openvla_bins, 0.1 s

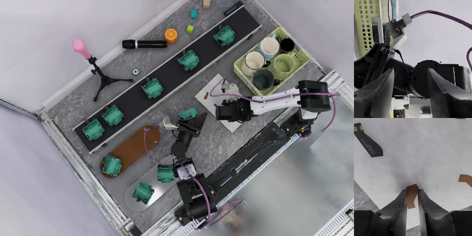R 244 -17 1408, -9 -17 98, 96 -29 4, 13. L 104 -9 1252, 37 -91 19, 0 -21 -98, 38. Camera 1402, 0 -19 -98

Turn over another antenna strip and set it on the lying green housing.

127 128 127 128 128 128 34 128 128 128 128 128 128 114
